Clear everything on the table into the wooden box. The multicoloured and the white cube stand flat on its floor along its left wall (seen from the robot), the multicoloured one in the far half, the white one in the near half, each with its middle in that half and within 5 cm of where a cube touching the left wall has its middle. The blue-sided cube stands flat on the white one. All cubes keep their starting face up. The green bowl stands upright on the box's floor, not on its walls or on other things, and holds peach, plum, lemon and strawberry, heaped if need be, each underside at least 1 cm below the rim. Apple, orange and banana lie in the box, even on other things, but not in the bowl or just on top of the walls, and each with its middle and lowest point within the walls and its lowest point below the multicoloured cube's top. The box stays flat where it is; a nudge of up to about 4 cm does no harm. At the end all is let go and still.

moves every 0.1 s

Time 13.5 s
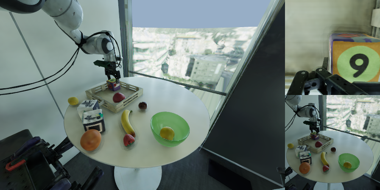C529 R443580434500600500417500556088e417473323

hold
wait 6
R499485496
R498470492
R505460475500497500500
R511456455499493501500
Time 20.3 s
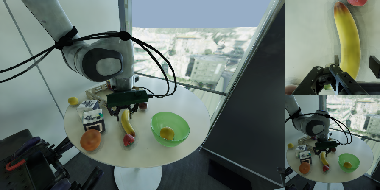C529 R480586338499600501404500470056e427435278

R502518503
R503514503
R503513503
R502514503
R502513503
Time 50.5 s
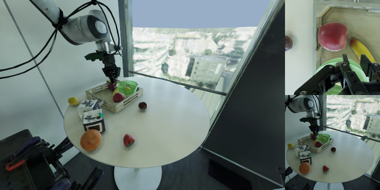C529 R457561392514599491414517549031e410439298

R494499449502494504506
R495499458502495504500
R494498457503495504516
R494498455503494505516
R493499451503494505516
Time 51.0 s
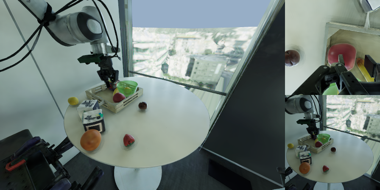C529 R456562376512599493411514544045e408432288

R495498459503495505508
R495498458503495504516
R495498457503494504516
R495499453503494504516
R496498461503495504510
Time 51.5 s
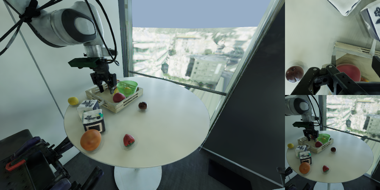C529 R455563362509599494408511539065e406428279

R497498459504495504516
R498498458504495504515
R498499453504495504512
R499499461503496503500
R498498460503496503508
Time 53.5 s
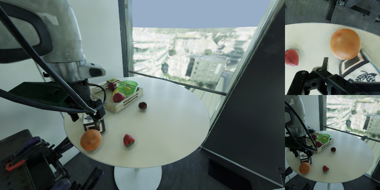C529 R452569312500600497403500525088e394422251

R505500490
R505500490
R506500492
R506498494
R506497496
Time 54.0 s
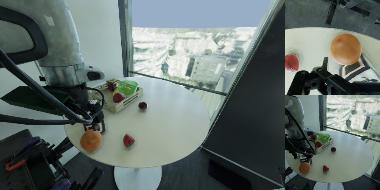C529 R451570310499600498403500525088e394422251

R506496497
R507496498
R507496498
R506497498
R503498498
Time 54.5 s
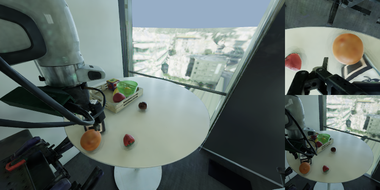C529 R453569309500600499403500524088e394422250

hold
hold
hold
hold
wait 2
R499510500
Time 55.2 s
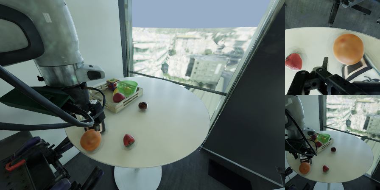C529 R453569309500600500403500524088e394422250

R498519500
R498531500
R498539500
R499537501
R500535502
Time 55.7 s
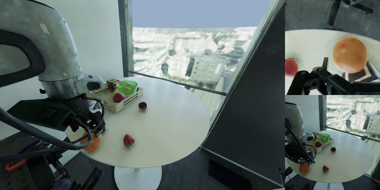C529 R452577308501600501403501524088e399423256

R500531503
R501526505
R502522505
R503519506
R503517507
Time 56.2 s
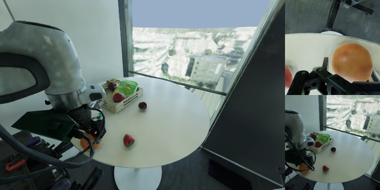C529 R452584308501600501403501524088e405424264

R503513507
R502513507
R501513507
R501513507
R501513507
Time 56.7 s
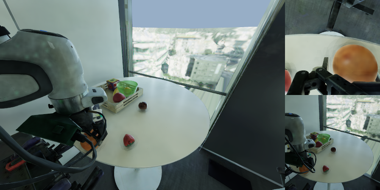C529 R453587308501600500403501524088e408425268

R501511507
R501509507
R501507507
R500506507
R500505506
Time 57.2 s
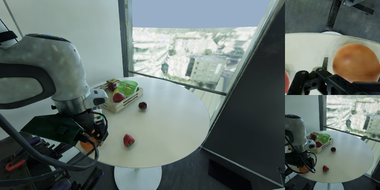C529 R453589309500600500403500524088e409426271

R500504504
R500503502500499500460
R500501500500499500460
R500500500500499500460
R499499499500500500460
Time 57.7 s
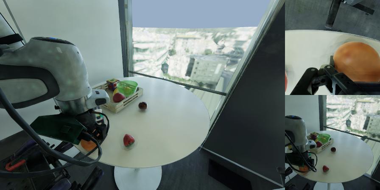C529 R453590310500600500403500523069e410427273

R499499498500500500460
R499499498500500500460
R499499498500500500460
R499499498
R499499498
R499499498
R499499498
R499499498
R499499498
R499499498
R499499498
R499499498
hold
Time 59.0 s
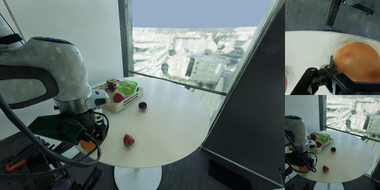C529 R453590309500600500403500524069e410427273

hold
hold
hold
hold
hold
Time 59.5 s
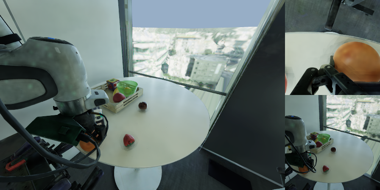C529 R453590309500600500403500523069e410427271

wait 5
R501487502
R502475503
R500453502
R499435502
R497421502
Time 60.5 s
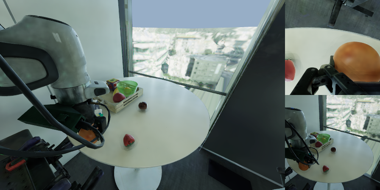C529 R454582309500600499402500521069e405424263

R497414500
R495430512
R495448523
R494467533
R492484543
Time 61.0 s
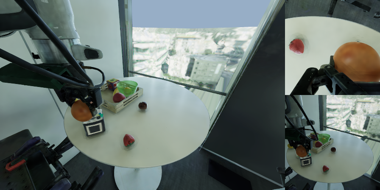C529 R452557316502600502402501522069e388423241

R492494550498502502490
R492500554497502503490
R495504543497502503490
R496507544497503503490
R495508547497503503490
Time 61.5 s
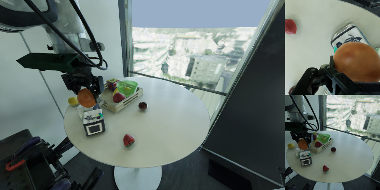C529 R450554330502600502402502521069e392422248

R494508553498503503490
R494508545498502503490
R494510547498502503490
R494511549498502503490
R493511554498502503490
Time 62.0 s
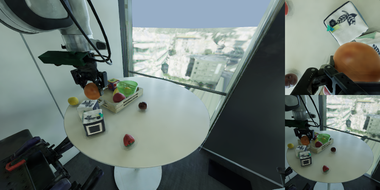C529 R449555345502600502402502521069e396422258

R493511546498502503490
R493512547498503503490
R492513549498503503490
R491513554498503503490
R491513546498502503490
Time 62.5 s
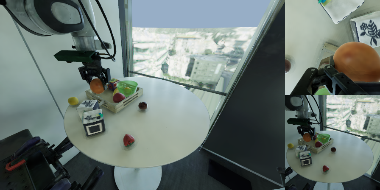C529 R447556359503600502402502522069e400424269

R491515547497502503490
R491516549497502503490
R490517555498502503490
R491516546498502503490
R491518547498502503490
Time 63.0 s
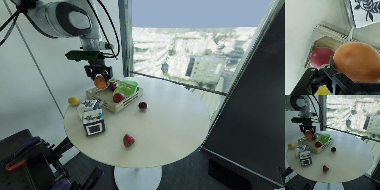C529 R446557374503600502402502521069e403428280

R491519548497502503490
R490520553498503503490
R490519545498502503490
R490530541498502503490
R491540536497502503490
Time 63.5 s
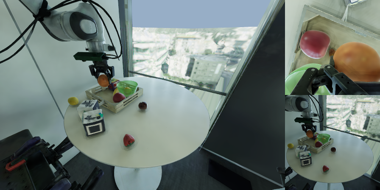C529 R444561387502600502402502522069e406433290

R492544533497502503490
R493551526498502503490
R494552520499502502490
R494550515
R494539513
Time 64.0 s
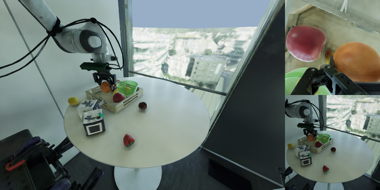C529 R444574392501600499402501522069e409440300

R493533511
R493529510
R493528508
R493525508
R493523506
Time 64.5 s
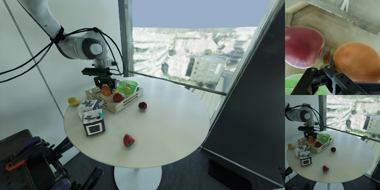C529 R444581392501600499402501522069e410443303

R492522505
R492522504
R492520504
R492520502
R491521501
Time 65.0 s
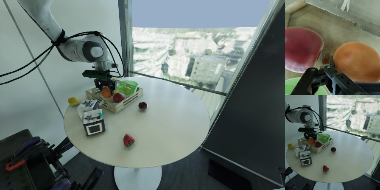C529 R443583392501600500402501522069e411444304

R491519501
R491518502
R492515502
R492514503
R492513503
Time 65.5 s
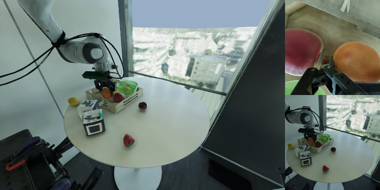C529 R443585391501600500402501522069e411445305

R492513503
R493512503
R494509502
R497505502
R500500502
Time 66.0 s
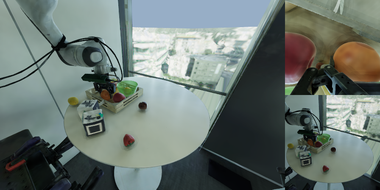C529 R441589391500600499403501523069e411446306

R501498502
R501497502
R501498502
hold
hold
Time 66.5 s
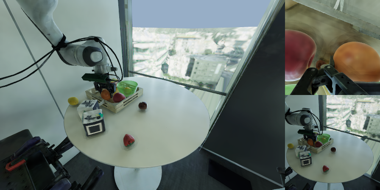C529 R441588392501600500403501523069e411446307

hold
hold
hold
hold
hold
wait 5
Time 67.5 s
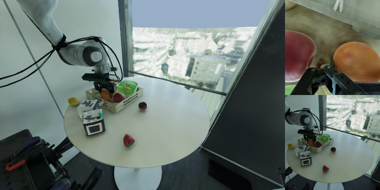C529 R441588392500600500403500524069e411446307

R500500500500500500514
R500500500500500500513
R500500499500500500513
R500500499500500500506
hold
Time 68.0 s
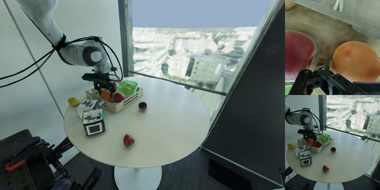C529 R441588392500600499403500524082e411446306

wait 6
R499485497
R498470494
R495451482500496500500
R492437470500492500500
R488443457500489500500
R485454448501488500500
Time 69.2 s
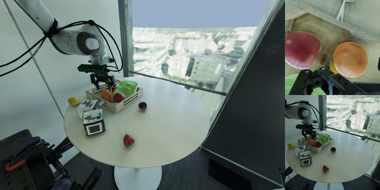C529 R441573387500600499402500517082e408438297

R483466444501488500500
R486479454500490501500
R486485455501490500507
R486488455501490500507
R485489453502490500506
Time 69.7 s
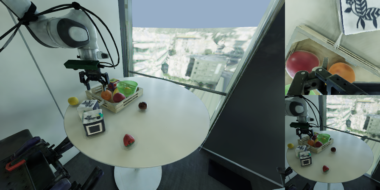C529 R436567371499600497400499505089e404430284

R488490462502492500500
R490491467503493499500
R491493472503494499500
R492495475503495499500
R493496478503495499500
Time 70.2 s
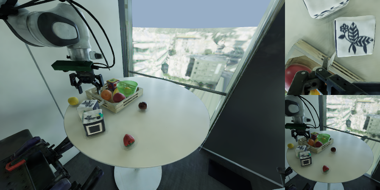C529 R433566361499600496400499498088e401426276

R495496482504496499500
R496497486504497499500
R497498488504497499500
R498500490503498499500
R498500491503498499500
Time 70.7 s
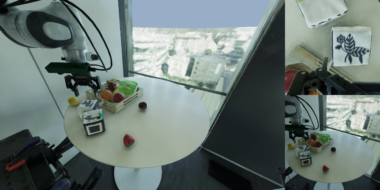C529 R431567355498600497400498495088e399425272

R498501491503498498500
R499499494503498498500
R499498496503498498500
R500496498503498499500
R501496499503499499500
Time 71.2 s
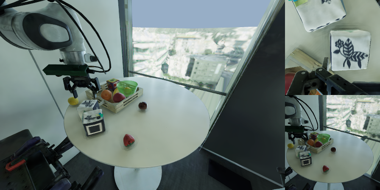C529 R431568353499600497400498494088e399425272

R501496499503499499500
R501496499503499498500
R500496499
R500497499
R500498499
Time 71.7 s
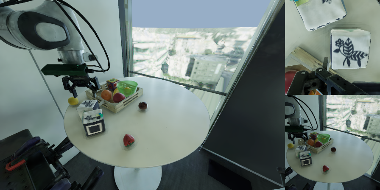C529 R431567353500600500400500494088e398424270

hold
hold
hold
hold
hold
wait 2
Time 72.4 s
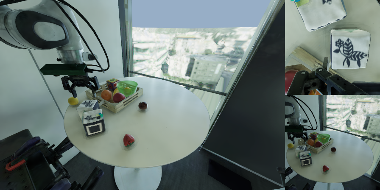C529 R431566353500600500400500493088e398424269

hold
hold
hold
hold
hold
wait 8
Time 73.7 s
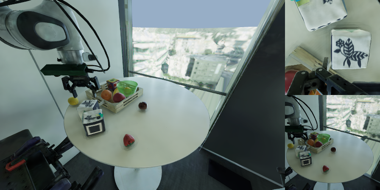C529 R431567353500600500400500493088e398424270

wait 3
R500509500
R500519500
R500526499
R499528498
R499525498
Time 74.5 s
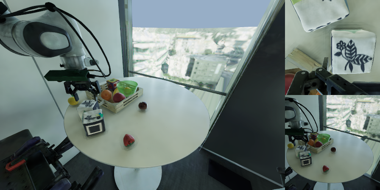C529 R431572353500600500400500493088e400425274

R500520498
R500515498
R500512498
R500508499
R501507498
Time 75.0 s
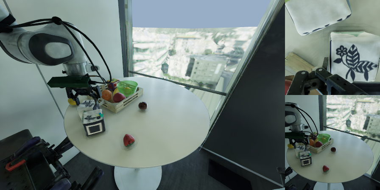C529 R431578353500600499400500493088e402427279

R501508498
R501506499
R500506498
R500505498
R501504499
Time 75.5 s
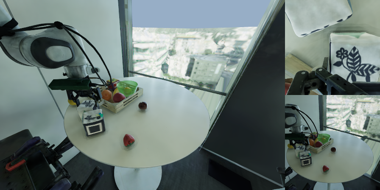C529 R431581353500600499400500493088e403428281

R501502499
hold
hold
hold
hold
R501500499500500500460
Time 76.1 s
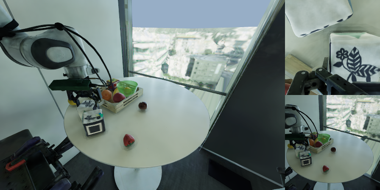C529 R431581353500600500400500493087e403428281

R501500499500500500460
R501500499500500500460
R500500499500500500460
R500500499500500500460
R500500499500500500460
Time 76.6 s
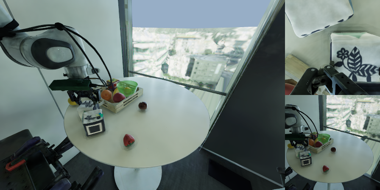C529 R431581353500600500400500493070e403428281

R500500499500500500460
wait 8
R499488499
R499476499500501500490
R498456510500506500490
R496440520499511501490
R494434538500517501490
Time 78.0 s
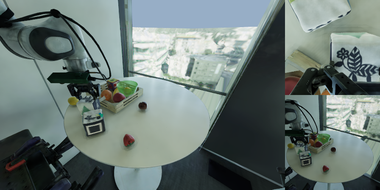C529 R432572356501600500400501500070e401426277

R491435552500521501490
R488449555500521501490
R488463553499520502490
R489473549498519502490
R491481549497519502490
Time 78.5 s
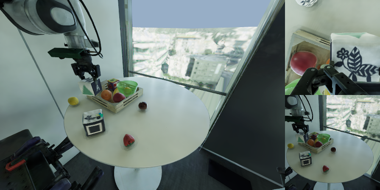C529 R430554373501600502403501524070e399426275

R492485551497518502490
R493487554497517502490
R494492542497512502490
R495493543497511501490
R494494544497512501490
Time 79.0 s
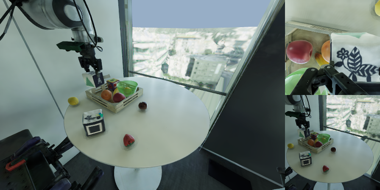C529 R429550387500600502408500540070e401429283

R493492550497513501490
R493493541498510501490
R493499543498509501490
R494504545497509501490
R494507546497509501490
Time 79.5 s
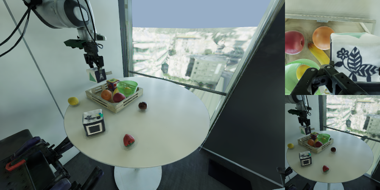C529 R428548403500600502415499553070e403434293

R494521537497506501490
R495535525497504501490
R496546515497502501490
R497536511
R498536510
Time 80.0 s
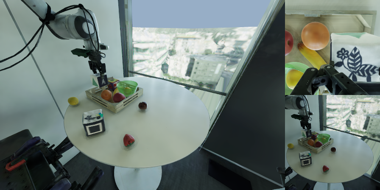C529 R427560408499600499417500556070e405441302

R498532509
R497531509
R497522508
R496520506
R496517505
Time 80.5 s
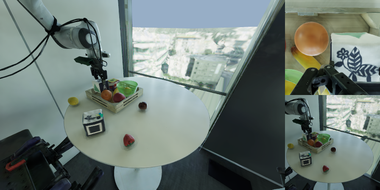C529 R428571409499600499417500556070e406445307

R496516505
R496512504
R496511502
R495509501
R495509500
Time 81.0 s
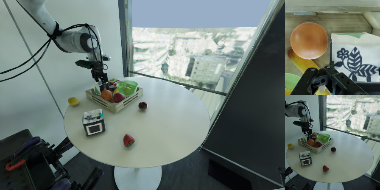C529 R428576409499600499417500556070e407447309

R495507500
R495508499
R495508498
R495507498
R495505499
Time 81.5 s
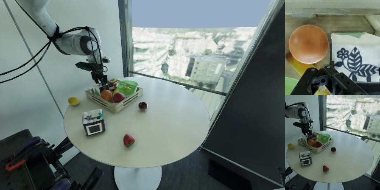C529 R427578408499600499417499556070e407448309

R495503501
R496502502
R496501502
R496501502
R497501501
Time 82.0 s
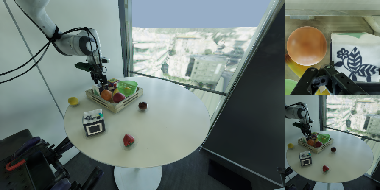C529 R426579408499600499417500556070e406448310

hold
hold
hold
hold
hold
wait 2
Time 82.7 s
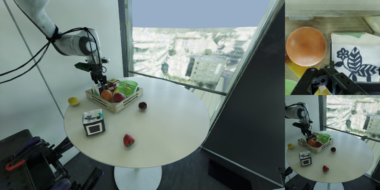C529 R426579408500600499417500556070e406448310

R500500501500500500519
R500500501500500500519
R500500501500500500519
R500500501500500500513
hold
